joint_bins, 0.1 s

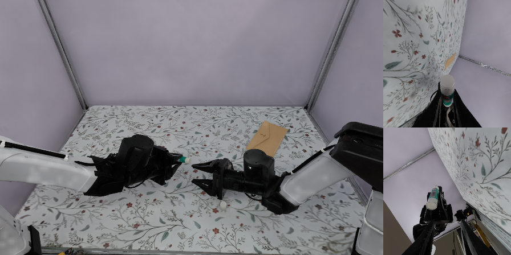R joints 52 105 33 61 -18 115, 226 -6 125, 32 93 -17, -49 1 -87, 45. L joints -55 91 41 23 -10 -111, 274 52 135, 65 -63 -43, 48 -10 87, 18. Camera -175 -7 646, 76 2 -65, 2 -100 -2

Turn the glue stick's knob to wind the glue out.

124 122 124 126 124 127 129 128 128 128 128 128 128 0
